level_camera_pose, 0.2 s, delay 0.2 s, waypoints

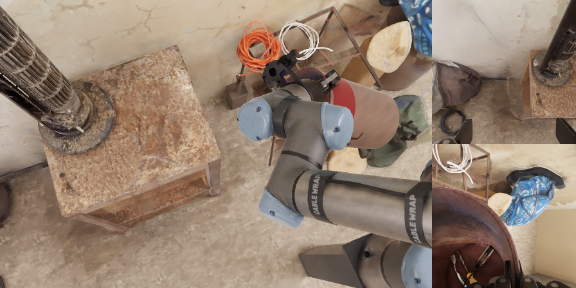R 271 897 385, 65 59 48, 51 -81 30, 7. L -479 539 26, -19 88 43, 93 1 38, 88. Camera 1050, 0 97 26, 100 0 0
R568724346565559548551419530007 L380635256481588543593501538088

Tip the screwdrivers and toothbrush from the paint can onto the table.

R528712346562535570526407524000
